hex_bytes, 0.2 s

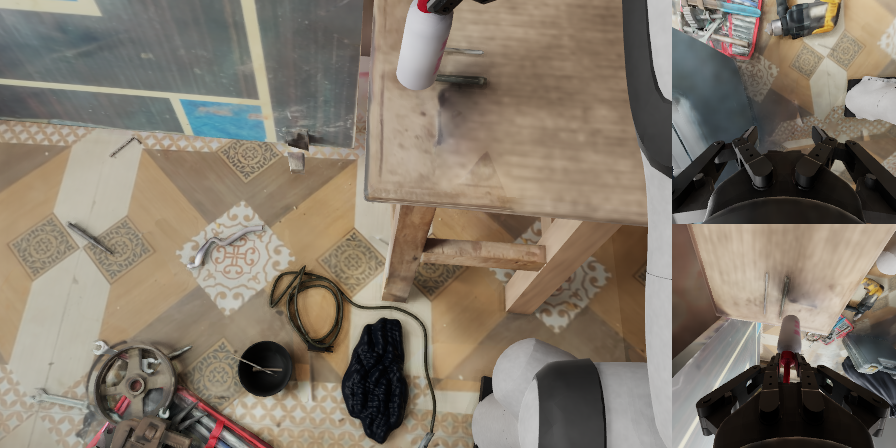R 101 368 405, -48 88 1, 11 7 -99, 23. L -129 731 -424, -4 100 -1, 96 3 -27, 85. Camera 1057, 0 92 40, 100 0 0

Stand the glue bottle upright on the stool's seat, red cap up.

8AB8308958077F980EFFF800800800800800800003
